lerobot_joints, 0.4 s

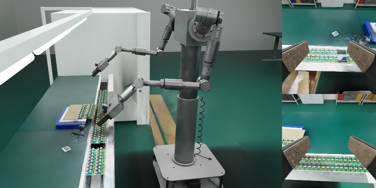R joints 112 -101 -66 -78 10 51 -6, 723 -412 239, 73 0 -69, -1 -100 -1, 78. L joints 75 111 -96 -83 8 46 -15, 672 429 206, 73 -1 -69, -1 -100 1, 78. Torso joints 369. Base. Camera 632 1719 823, -14 -93 -34, -99 15 0
{"right_j1.pos": 112.3, "right_j2.pos": -101.4, "right_j3.pos": -65.9, "right_j4.pos": -78.2, "right_j5.pos": 10.5, "right_j6.pos": 51.3, "right_j7.pos": -6.3, "right_grip.pos": 100, "left_j1.pos": 74.7, "left_j2.pos": 110.6, "left_j3.pos": -95.7, "left_j4.pos": -83.1, "left_j5.pos": 7.9, "left_j6.pos": 46.5, "left_j7.pos": -14.9, "left_grip.pos": 100, "t1.pos": 369.0, "forward.pos": 0.0, "left.pos": 0.0, "turn_left.pos": 0.0}

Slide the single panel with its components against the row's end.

{"right_j1.pos": 112.3, "right_j2.pos": -101.4, "right_j3.pos": -65.9, "right_j4.pos": -78.2, "right_j5.pos": 10.5, "right_j6.pos": 51.3, "right_j7.pos": -6.3, "right_grip.pos": 100, "left_j1.pos": 74.7, "left_j2.pos": 110.6, "left_j3.pos": -95.7, "left_j4.pos": -83.1, "left_j5.pos": 7.9, "left_j6.pos": 46.5, "left_j7.pos": -14.9, "left_grip.pos": 100, "t1.pos": 369.0, "forward.pos": 19.3, "left.pos": 0.0, "turn_left.pos": 0.0}
